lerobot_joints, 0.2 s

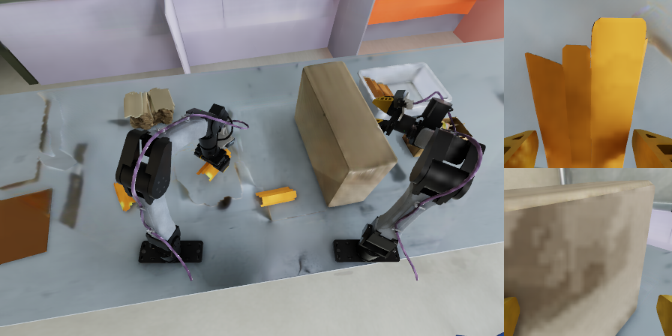R joints -29 104 60 14 -83 -28, 413 -348 206, 56 83 -5, 83 -56 -3, 92. L joints -23 103 72 -57 -2 12, 302 189 62, 3 2 -100, -57 -82 -3, 61. Camera -189 40 879, 50 1 -87, 0 -100 -1
{"right_j1.pos": -28.7, "right_j2.pos": 103.6, "right_j3.pos": 59.8, "right_j4.pos": 13.8, "right_j5.pos": -83.5, "right_j6.pos": -28.2, "right_grip.pos": 99, "left_j1.pos": -22.7, "left_j2.pos": 103.4, "left_j3.pos": 71.6, "left_j4.pos": -57.0, "left_j5.pos": -1.5, "left_j6.pos": 12.1, "left_grip.pos": 65}

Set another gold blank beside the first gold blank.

{"right_j1.pos": -28.3, "right_j2.pos": 103.4, "right_j3.pos": 60.0, "right_j4.pos": 12.9, "right_j5.pos": -83.9, "right_j6.pos": -28.5, "right_grip.pos": 100, "left_j1.pos": -27.1, "left_j2.pos": 107.6, "left_j3.pos": 76.4, "left_j4.pos": -59.2, "left_j5.pos": -0.6, "left_j6.pos": 16.8, "left_grip.pos": 65}
